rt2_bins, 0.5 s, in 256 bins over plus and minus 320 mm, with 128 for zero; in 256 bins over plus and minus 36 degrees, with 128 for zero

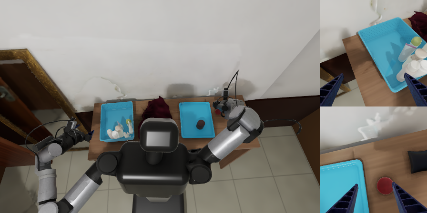R 477 -449 116, 63 -4 -77, -10 -99 -3, 58. L 239 428 218, 77 -28 -58, -34 -94 1, 103. Camera -195 -33 1263, 49 1 -87, 1 -100 0

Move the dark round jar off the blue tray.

0 100 162 121 135 177 89 109 128 128 128 128 128 128 0
